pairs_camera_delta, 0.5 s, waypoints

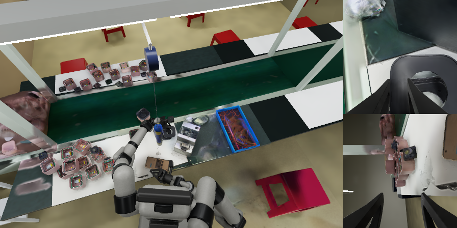R -116 363 1178, -90 -25 37, 19 54 82, 47. L -14 96 1401, 63 33 70, 5 88 -47, 20. Camera 1304, 2 -51 -86

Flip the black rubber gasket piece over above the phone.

R: position x=+0 y=+0 z=+0 rotation rx=+0.0 ry=+0.1 rz=+0.1 grip=+1 | L: position x=-1 y=-4 z=-3 rotation rx=-0.4 ry=-0.1 rz=+0.3 grip=-12
